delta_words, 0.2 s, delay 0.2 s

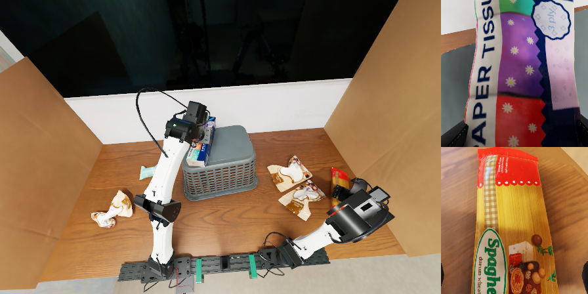R 619 825 361, 31 68 66, 90 1 -43, 98. L -94 539 510, 9 77 63, 99 0 -15, 60. Camera 894, -2 77 63, 100 3 0

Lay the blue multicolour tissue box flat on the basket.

R right 1 down 12 away 4 ccw 2 tipleft 1 open 1 L left 3 down 14 near 7 tipnear 3 tipleft 1 close 41
